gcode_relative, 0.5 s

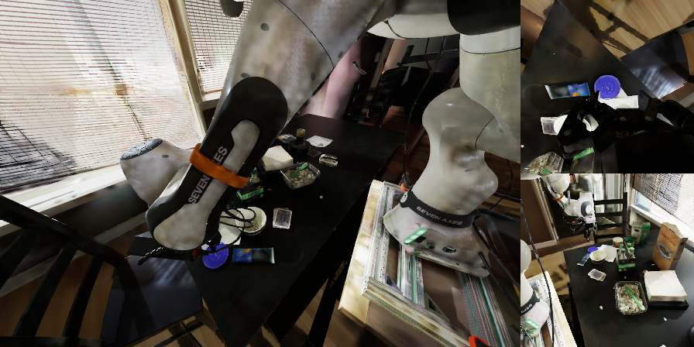R 501 427 87, 0 -2 -100, 86 51 -1, 88. Camera 193 497 541, 50 -63 -59, -80 -60 -4

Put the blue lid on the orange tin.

G91 G1 X-10.8 Y5.3 Z-17.1 A-0.3 B0.5 C-2.6 S88.0
